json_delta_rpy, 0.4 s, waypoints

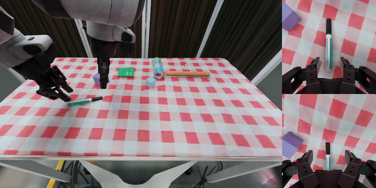R 433 126 110, -7 23 -97, -96 -28 0, 64. L 395 263 72, 8 -28 -96, -96 -28 0, 42. Camera 105 -19 369, 70 0 -71, 1 -100 1

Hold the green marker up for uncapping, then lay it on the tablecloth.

{"right": {"position": {"x": 0.1, "y": -0.1, "z": 1.1}, "rotation": {"roll": 0.0, "pitch": -0.1, "yaw": 0.0}}, "left": {"position": {"x": 6.9, "y": -13.0, "z": -46.0}, "rotation": {"roll": 0.8, "pitch": 0.7, "yaw": -0.6}}}
